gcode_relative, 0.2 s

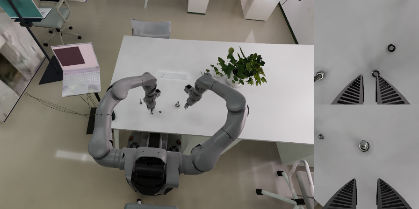R 533 -244 129, 11 8 -99, 65 -76 0, 43. L 519 57 47, 0 0 -100, -67 -74 0, 26. Camera -170 -23 1293, 51 2 -86, 8 -100 3

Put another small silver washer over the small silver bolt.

T2 G91 G1 X-4.3 Y-5.9 Z-8.5 A0.1 B0.0 C0.8 S26.0
